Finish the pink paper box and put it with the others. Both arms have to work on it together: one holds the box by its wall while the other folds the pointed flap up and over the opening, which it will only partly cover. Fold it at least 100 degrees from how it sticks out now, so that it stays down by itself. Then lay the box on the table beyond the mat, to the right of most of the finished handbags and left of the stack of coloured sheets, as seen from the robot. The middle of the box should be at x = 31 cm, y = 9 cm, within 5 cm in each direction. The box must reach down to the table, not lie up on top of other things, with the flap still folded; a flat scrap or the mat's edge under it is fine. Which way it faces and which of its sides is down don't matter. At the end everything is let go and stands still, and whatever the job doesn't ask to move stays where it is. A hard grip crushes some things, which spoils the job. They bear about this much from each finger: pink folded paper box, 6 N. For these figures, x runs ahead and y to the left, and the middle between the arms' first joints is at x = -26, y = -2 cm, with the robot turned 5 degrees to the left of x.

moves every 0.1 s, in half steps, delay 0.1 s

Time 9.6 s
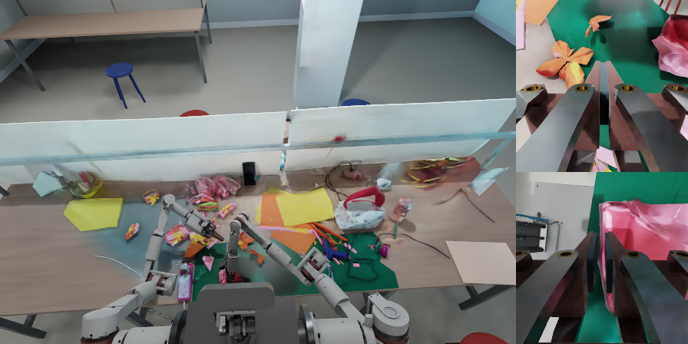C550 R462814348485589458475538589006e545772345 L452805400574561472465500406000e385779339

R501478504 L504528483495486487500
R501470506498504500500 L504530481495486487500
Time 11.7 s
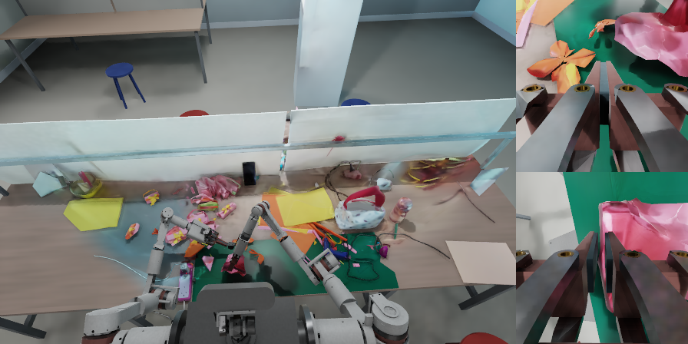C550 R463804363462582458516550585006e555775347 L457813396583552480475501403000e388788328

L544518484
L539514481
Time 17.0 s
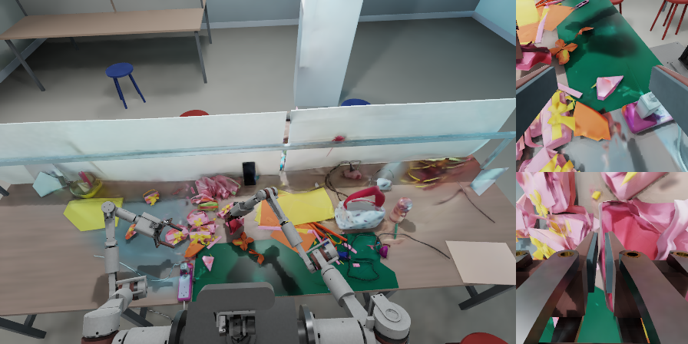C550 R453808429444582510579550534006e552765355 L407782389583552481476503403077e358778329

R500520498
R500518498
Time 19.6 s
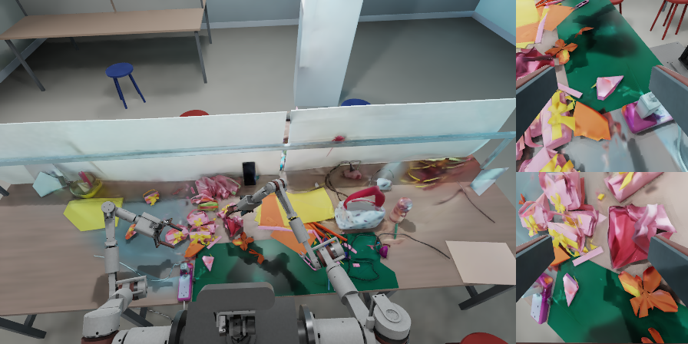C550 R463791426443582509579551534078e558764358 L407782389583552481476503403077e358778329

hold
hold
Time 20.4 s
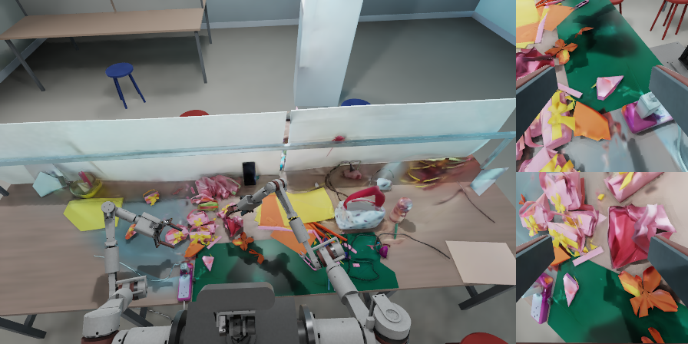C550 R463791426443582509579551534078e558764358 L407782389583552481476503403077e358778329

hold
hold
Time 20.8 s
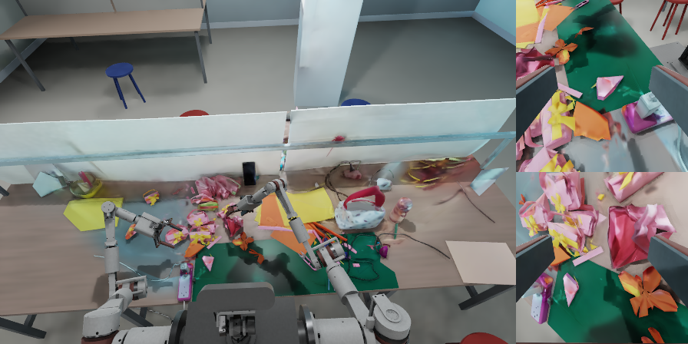C550 R463791426443582509579551534078e558764358 L407782389583552481476503403077e358778329

done
